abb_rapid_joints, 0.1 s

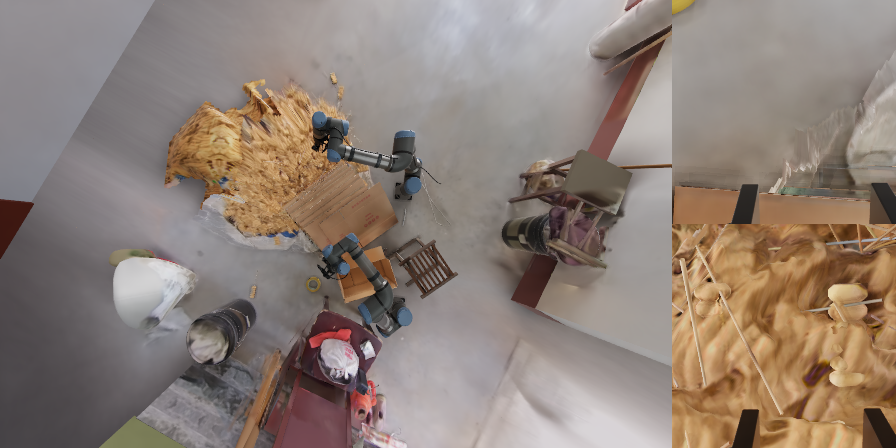R joints -94 -118 -48 -100 94 205, 690 -636 391, 7 6 -100, 49 87 8, 43. L joints 42 -46 46 -283 70 88, 593 137 226, 40 6 -92, 65 -72 23, 46. Camera 536 -86 1701, 0 -4 -100, -100 -8 0
T_ROB_R: MoveAbsJ [-93.7,-117.8,-48.5,-100.2,93.5,204.8], vmax, fine, tool0;
T_ROB_R: g_MoveTo 43.4;
T_ROB_L: MoveAbsJ [41.7,-46.3,46.1,-282.8,70.2,88.4], vmax, fine, tool0;
T_ROB_L: g_MoveTo 46.3;

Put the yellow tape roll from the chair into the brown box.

T_ROB_R: g_MoveTo 43.6;
T_ROB_L: MoveAbsJ [44.0,-42.4,46.7,-284.7,66.2,103.2], vmax, fine, tool0;
T_ROB_L: g_MoveTo 45.7;
